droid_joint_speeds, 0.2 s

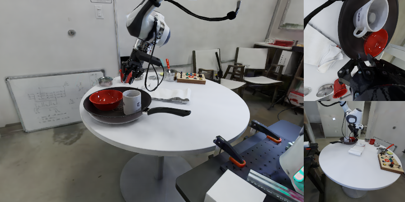R joints -5 46 16 -93 20 147 -11, 717 168 112, 13 40 -91, -3 91 40, 32. Camera -18 480 402, 75 -47 -45, -52 -85 2

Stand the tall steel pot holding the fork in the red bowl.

[-0.02, -0.03, -0.14, 0.01, -0.07, 0.14, -0.02, 0.64]
